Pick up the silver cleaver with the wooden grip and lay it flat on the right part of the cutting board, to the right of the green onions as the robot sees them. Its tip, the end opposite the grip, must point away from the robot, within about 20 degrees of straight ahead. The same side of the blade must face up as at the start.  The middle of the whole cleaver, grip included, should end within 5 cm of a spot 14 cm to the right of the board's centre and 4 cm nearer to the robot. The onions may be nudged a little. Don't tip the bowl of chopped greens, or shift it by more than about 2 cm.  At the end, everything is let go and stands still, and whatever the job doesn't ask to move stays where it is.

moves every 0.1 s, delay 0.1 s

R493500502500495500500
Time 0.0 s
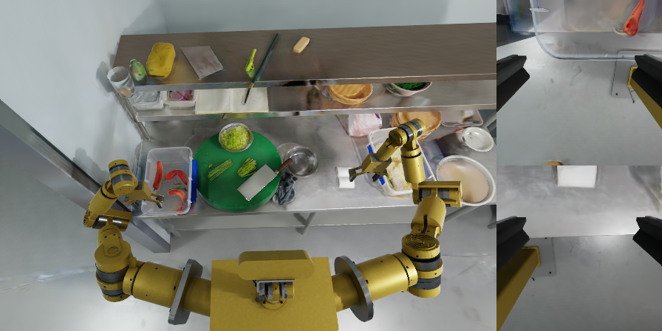C562 R629812392500600502600500501092e663761354 L388814361497600497600504505091e355766334

R485499504500489500500
R471499508500480499500
R460498512500472499500e480484516
R449497515500465499500e474480519
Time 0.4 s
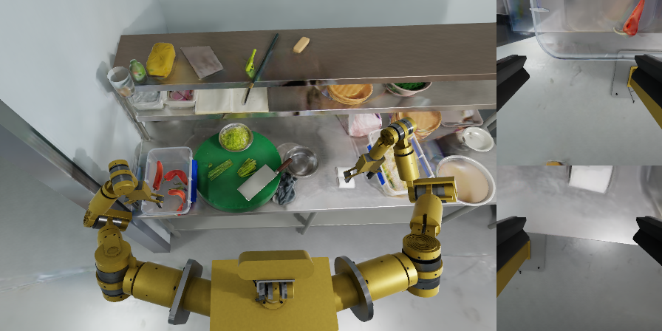C562 R621813394501600501597498523092e658759357 L388814361497600497600503505091e355766334

R448497516501461498500
R442496517501460499500
R440497516501460499500
R439497516502460499500
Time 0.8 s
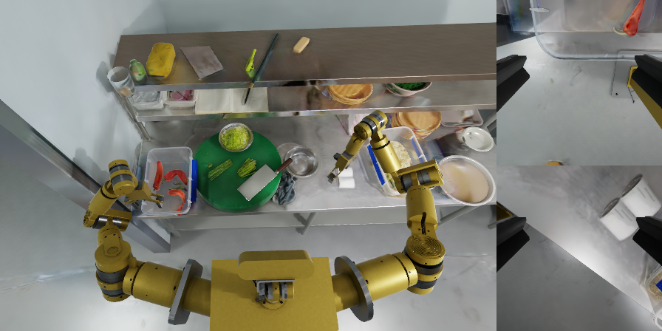C562 R600814401502600503568496573092e644753364 L388814361497600497600503505091e355766334

R440496515502460499500
R441496515502460499488
R441496515502460500488
R440496514502460500480
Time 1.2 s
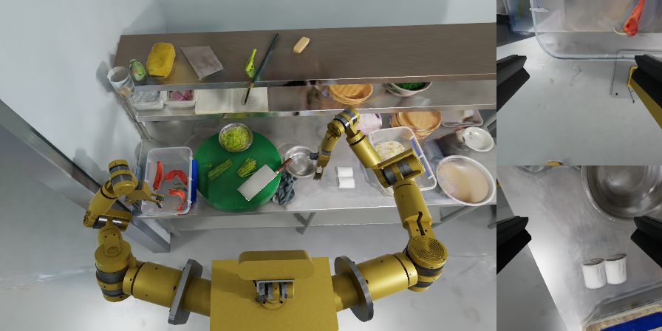C562 R576814408501600507512493599085e626746368 L388814361497600497600503505091e355766334

R442497514502461500488
R442499514502461500480
R442501514502462501487
R452510510501471501483
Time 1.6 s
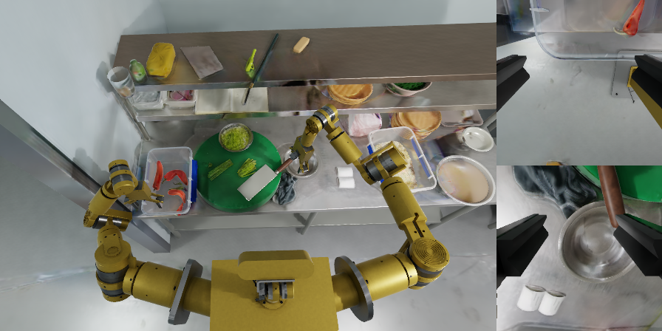C562 R553814415496599509453490588059e609739367 L388814361497600497600503505091e355766334

R463518507501478501491
R478518502500489501494
R491516498
R496509498
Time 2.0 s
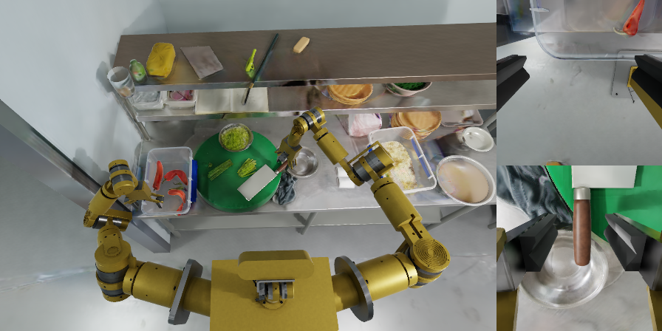C562 R540821418492599509433488573046e598735365 L388814361497600497600503505091e355766334

R497502498
R497498499
R497498499
R498498499
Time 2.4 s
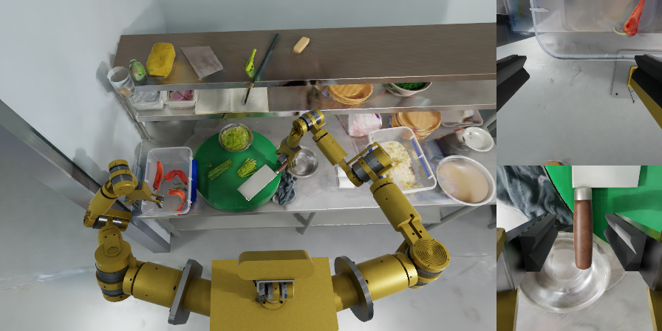C562 R540823418492599509433488573046e597736364 L388814361497600497600503505091e355766334

R498498499
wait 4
R497505499501499500500
R495510499
R495519499
R493525500500499500500
R495524499
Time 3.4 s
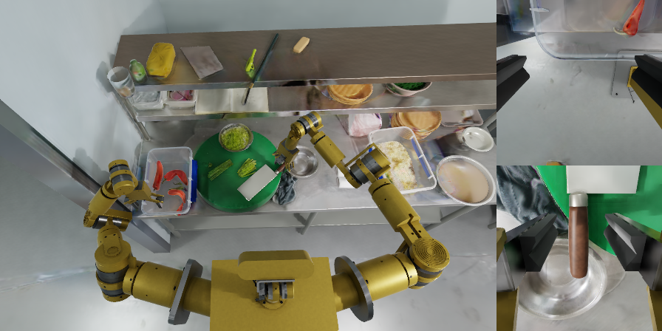C562 R538828418492599510432487572046e596738363 L388814361497600497600503505091e355766334

R497520500
R499514500
R499509499
R499504500
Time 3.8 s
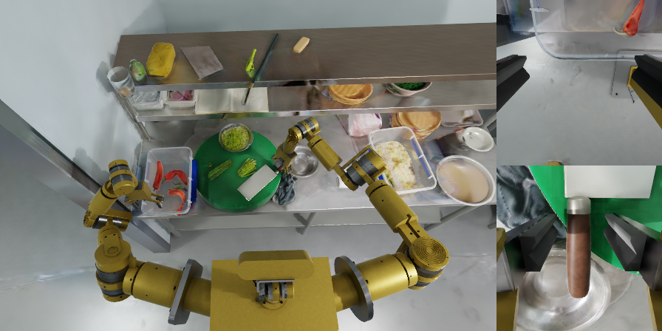C562 R537835419492599510431487572046e593740362 L388814361497600497600503505091e355766334

hold
hold
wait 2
R501502499500500500495
R501504499500500499495
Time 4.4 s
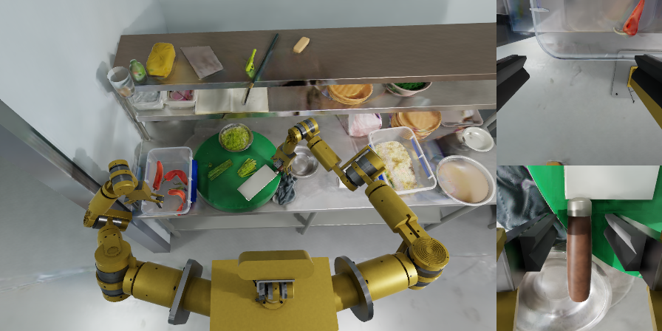C562 R536836418492599510431487572045e593740362 L388814361497600497600503505091e355766334

R501503500500500499487
R499500499500500500490
R499500500500500500494
hold
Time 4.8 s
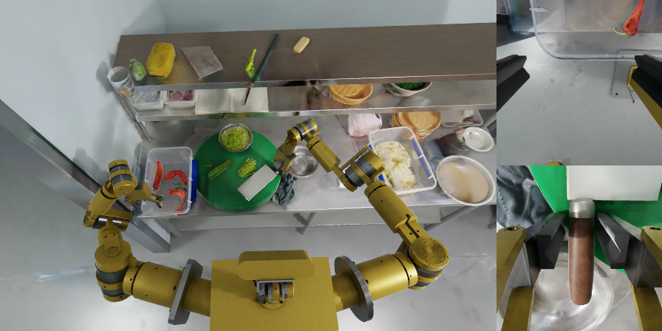C562 R537837418493599510431488572031e592741361 L388814361497600497600503505091e355766334

Re503503501
Re504504501
R499500499500500501468
R501501500500500500468
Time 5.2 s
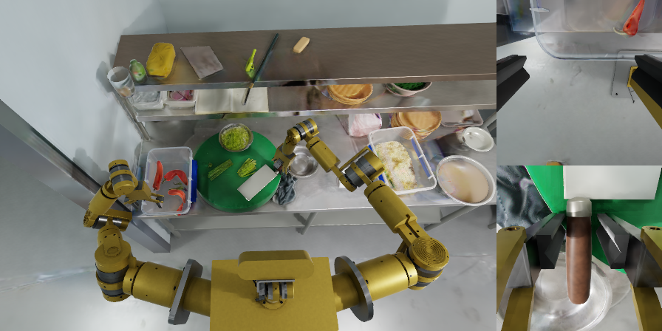C562 R536837418492599510431487571028e592741361 L388814361497600497600503505091e355766334

R502501501500500500477
R499499500500500500476
R501501500500500500476
R499496498500501500490
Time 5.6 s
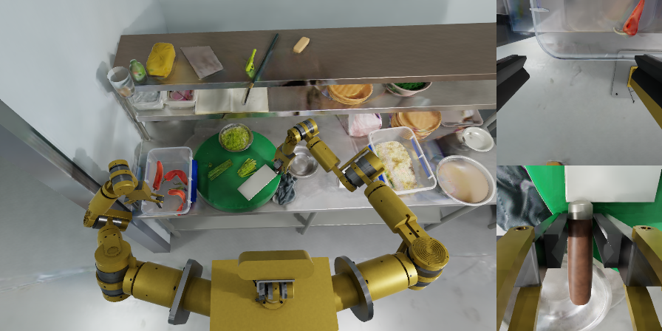C562 R536837418492599510431487572024e592741361 L388814361497600497600503505091e355766334

R499494497
R496494491500504500490
R493495485501508501490
R491499480501510500490
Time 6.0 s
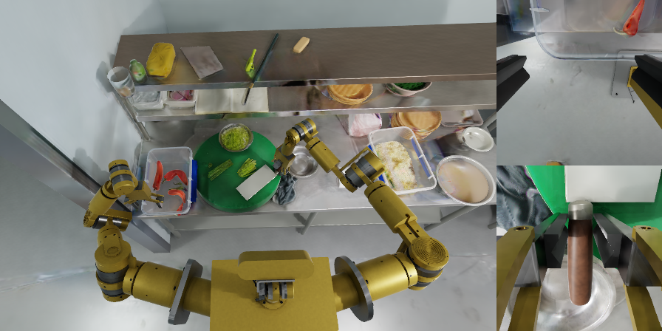C562 R535835415493599511436487576024e593743361 L388814361497600497600503505091e355766334

R492503476500511500490e504513498
R490503475500511500490
R491504477501510500490
R492503480500508500490
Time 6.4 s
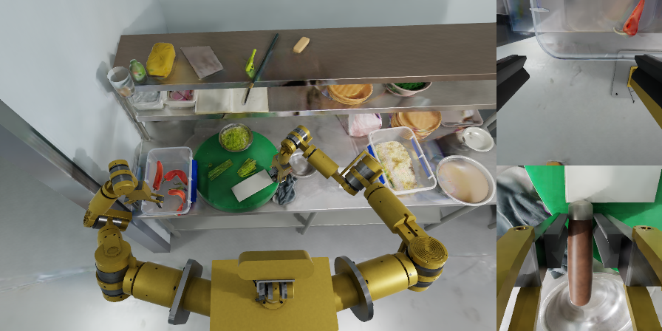C562 R532836406495599512451487586024e595748360 L388814361497600497600503505091e355766334

R493502483500506500490
R494501488500505500490
R496501492500503500490
R498500496500501501522
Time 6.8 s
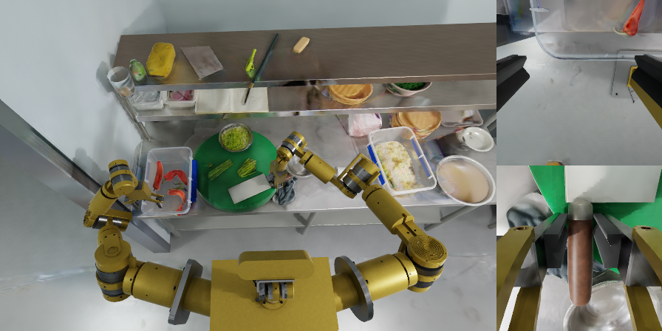C562 R529836399496599512459487590024e594751359 L388814361497600497600503505091e355766334

R500500499500500500522
R500500500500500500519
hold
hold
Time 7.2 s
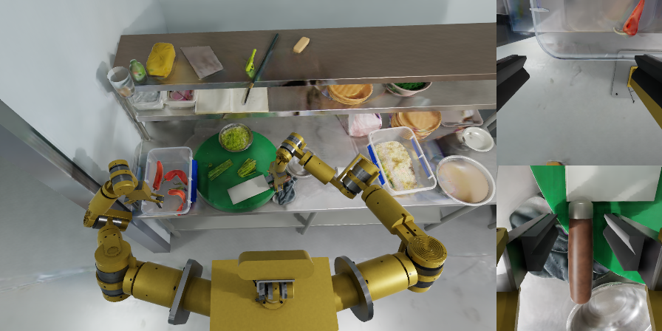C562 R529837398496599512460487591045e593752359 L388814361497600497600503505091e355766334

hold
hold
R500498500496500501500
R500497499491500502500
R501499499488501503500
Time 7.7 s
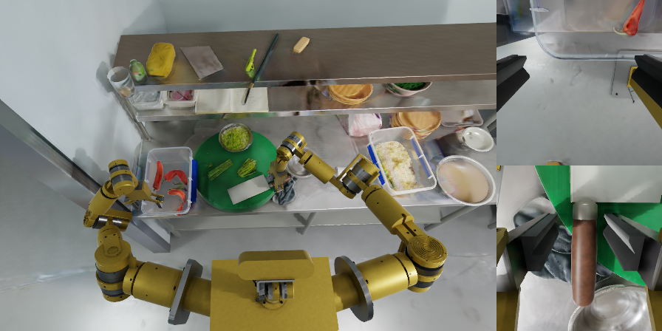C562 R530837398496600507459492591045e592750359 L388814361497600497600503505091e355766334

R500499500487501504500
R502502500491501502500
R500500499496501501500
Re500499500
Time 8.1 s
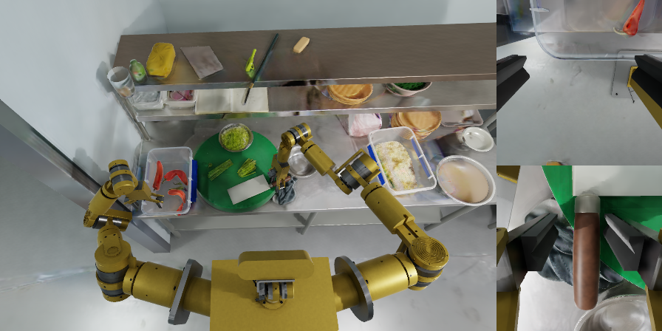C562 R530838397492599492460504591045e588742359 L388814361497600497600503505091e355766334

hold
hold
hold
hold
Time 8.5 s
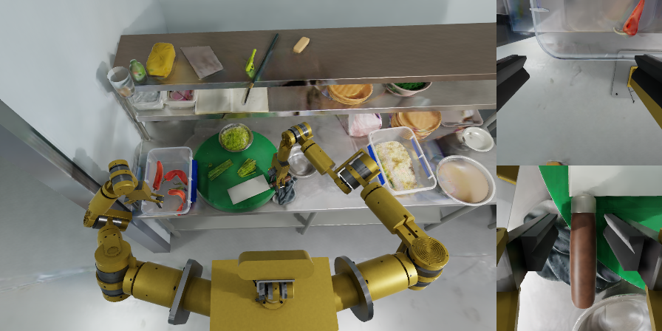C562 R530837398492599492460504592045e587741359 L388814361497600497600503505091e355766334

R497501500501500501500
R495502499
R497502498500499501487
R500501499499500500487
R500501500500500500492
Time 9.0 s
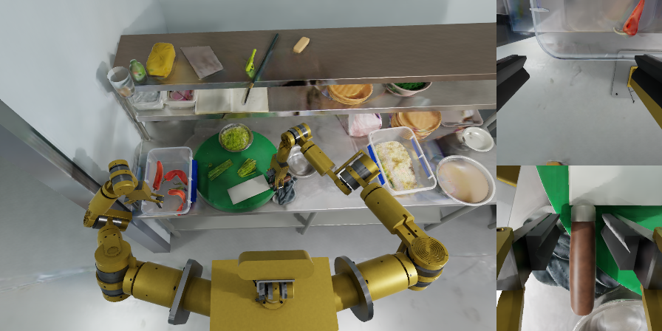C562 R529838397491599492459503591036e588743359 L388814361497600497600503505091e355766334

Re501502500
R500500500500500500500
R500500500
hold
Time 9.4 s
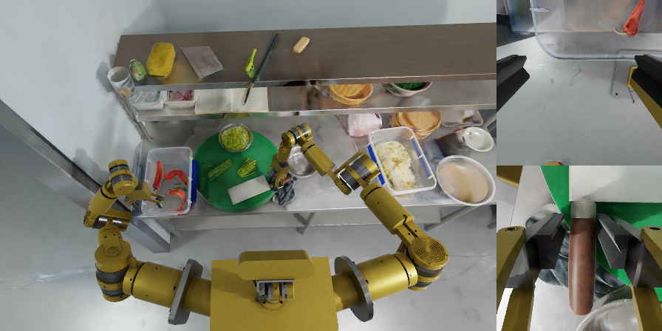C562 R529838397491599491460504591031e587743359 L388814361497600497600503505091e355766334

hold
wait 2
R500499500501501500509
R500498500501502500509
R501500500500501500496
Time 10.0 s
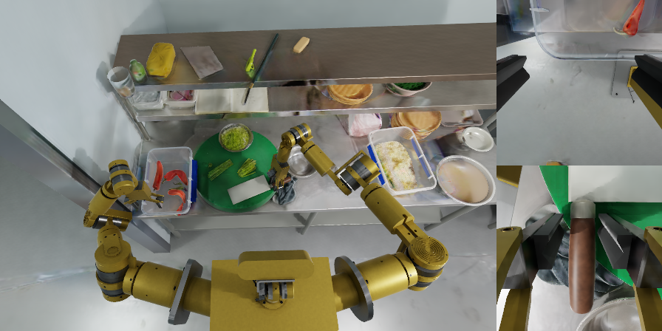C562 R529837397491599492461504592036e588744359 L388814361497600497600503505091e355766334

R500500500500501500493
R500500500500501500495
hold
hold
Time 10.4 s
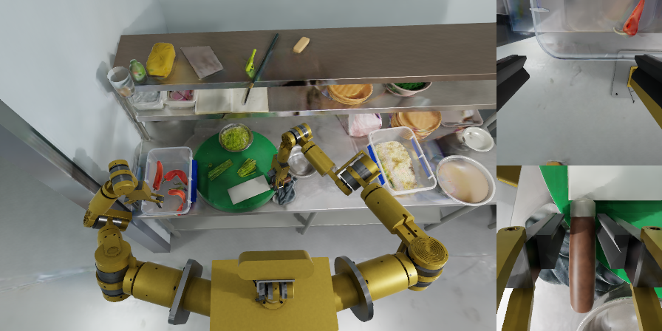C562 R530838397491599492461504592031e588744359 L388814361497600497600503505091e355766334

hold
R500500500500500500468
R500500500500500500468
R500500500500500500476
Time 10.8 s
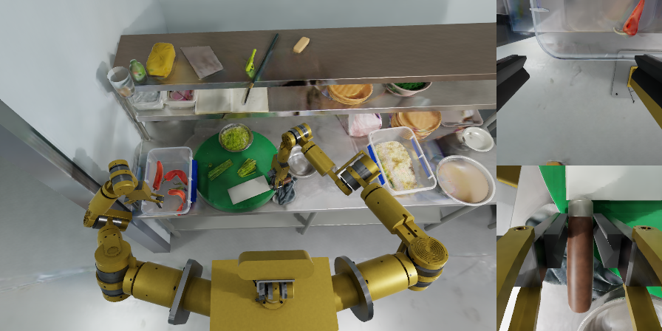C562 R530838397491599492462504592024e588744359 L388814361497600497600503505091e355766334

R500500500500500500476
R500500500500500500476
R500497500
R500495500
R500488500
R500483500
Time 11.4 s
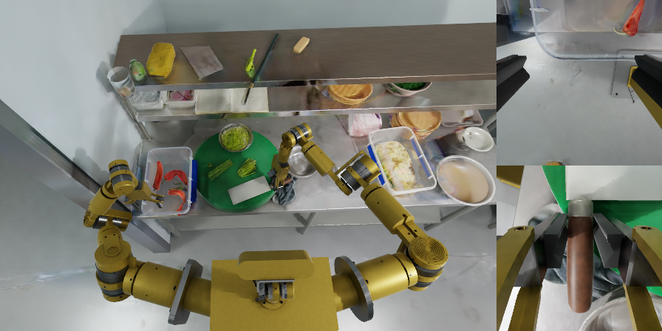C562 R530837396491599492462505592024e589744359 L388814361497600497600503505091e355766334

R501479501
R501476499
R501480500
R501485500
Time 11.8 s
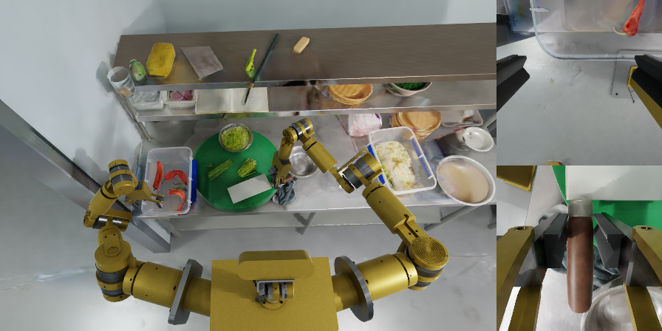C562 R530828395491599491462505592024e590742360 L388814361497600497600503505091e355766334

R501492501
R500498501
hold
hold
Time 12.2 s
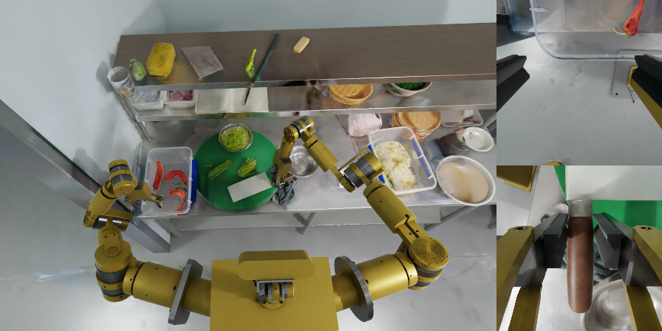C562 R531825395491599492462504592024e591741361 L388814361497600497600503505091e355766334

hold
R500496501501504500490
R500494500500508500490
R499490500500514500490
R497485499500520500490
R494484498500525500490
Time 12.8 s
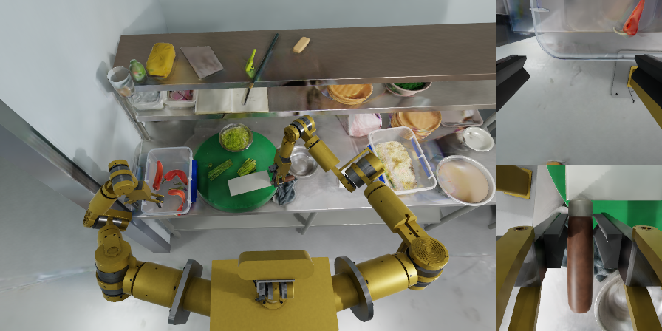C562 R530822395490599494479504598024e592742361 L388814361497600497600503505091e355766334

R492483497500529500490
R489488496501529501490
R488492495501529501490
R487497494500529500490
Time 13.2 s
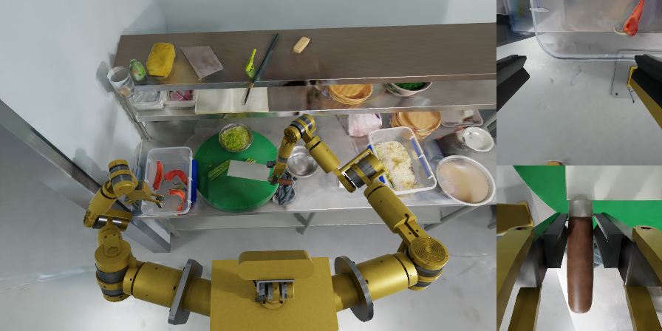C562 R527815394488599500525503597024e591743361 L388814361497600497600503505091e355766334

R485499494500529500490
R484500495500529501490
R484500496500528501490
R486500498500529500490
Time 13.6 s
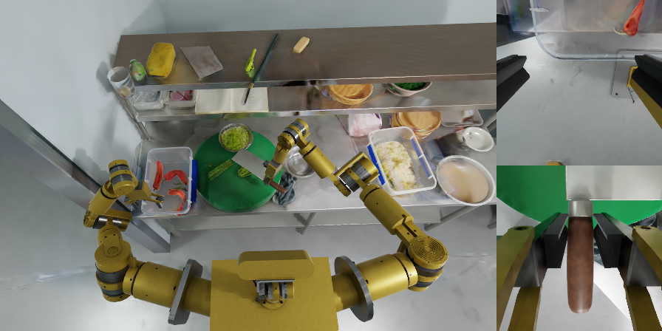C562 R522815393489599505566503575024e587745358 L388814361497600497600503505091e355766334

R486500499500529500490
R486500503500529501490
R488499507500529501490
R491503507499529500490
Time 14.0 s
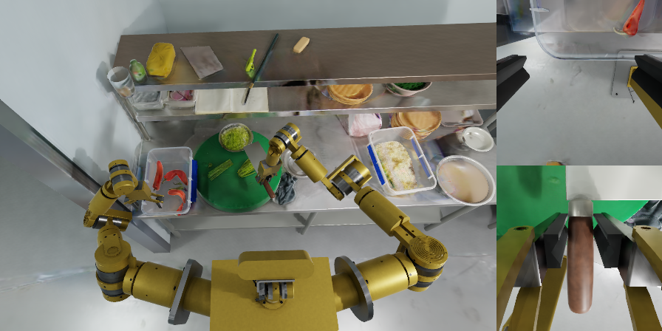C562 R517816394493599510593503537024e580744354 L388814361497600497600503505091e355766334

R493507506499529500490
R497518502500520500490
R498528499500510500490
R499531498500504500490
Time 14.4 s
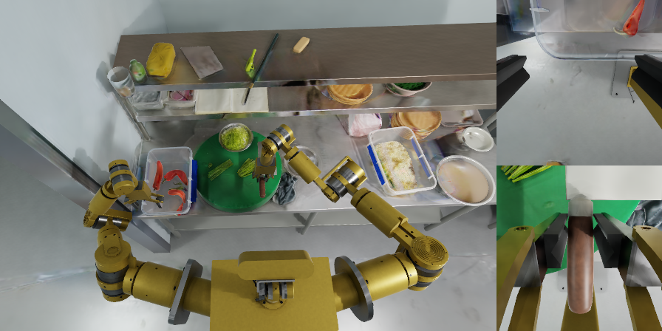C562 R514820397496599512600504501024e574741351 L388814361497600497600503505091e355766334

R501528498
R501525498e504506501
R501521499e503502501
R503516501
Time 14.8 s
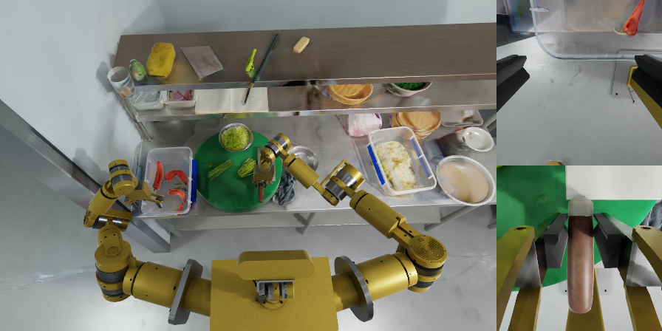C562 R514832395496599512600504499024e575746350 L388814361497600497600503505091e355766334

R501513500
R500509500
R501507499
R500504500
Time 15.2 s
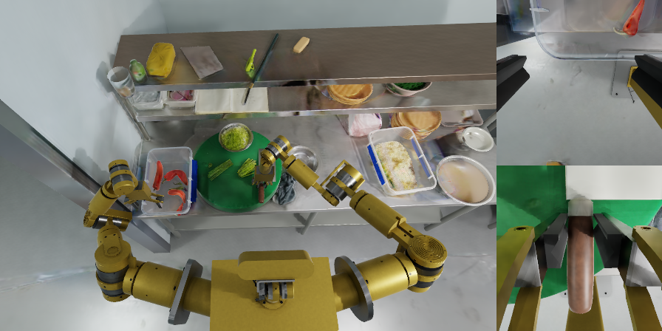C562 R514836396496599512600504499024e575747350 L388814361497600497600503505091e355766334

hold
hold
hold
hold
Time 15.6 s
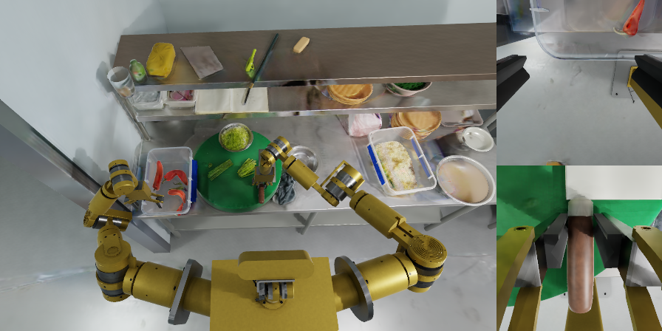C562 R514837396496599512600504499024e575747349 L388814361497600497600503505091e355766334

R500500500500500500526
R500500500500500500526
R500500500500501500523
R500500500500500500506
hold
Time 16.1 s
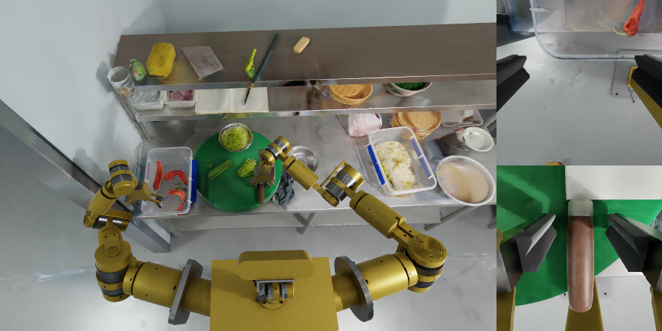C562 R514837396496599512600504499049e575747349 L388814361497600497600503505091e355766334

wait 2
R500495496
R500490493
R502478493
R504467493
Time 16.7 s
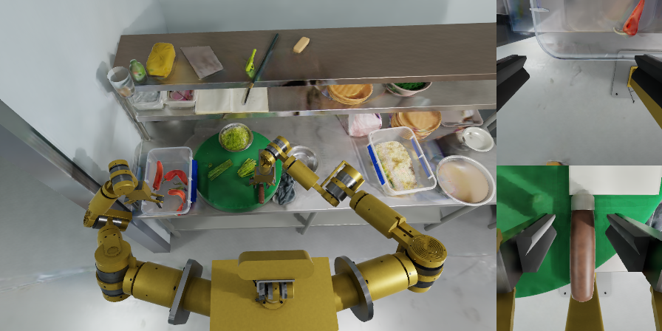C562 R514833394496599512600504499049e576748350 L388814361497600497600503505091e355766334

R512465487
R520465479
R520473482
R519482483
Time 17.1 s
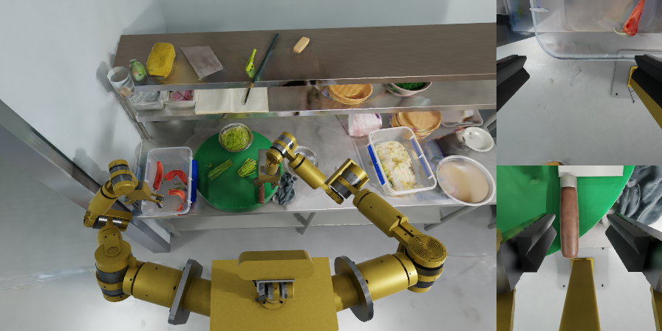C562 R520819387496599512600504499049e581750353 L388814361497600497600503505091e355766334

R514490488
R509495493e510500506
R504498496e506497504
R503500501
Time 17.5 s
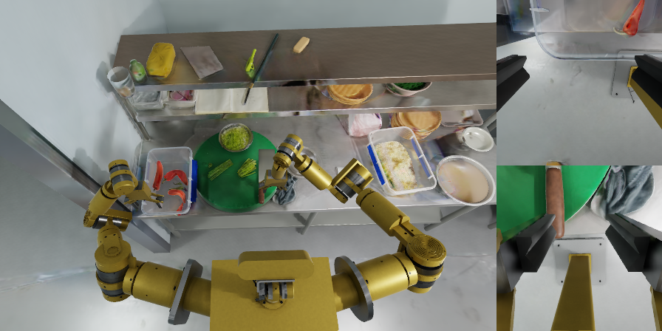C562 R525815381496599512600504499049e586753355 L388814361497600497600503505091e355766334

hold
hold
hold
hold
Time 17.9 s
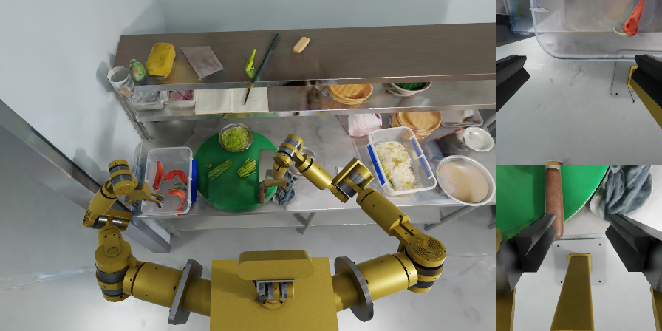C562 R525815381496599512600504499049e586752355 L388814361497600497600503505091e355766334

hold
hold
hold
hold
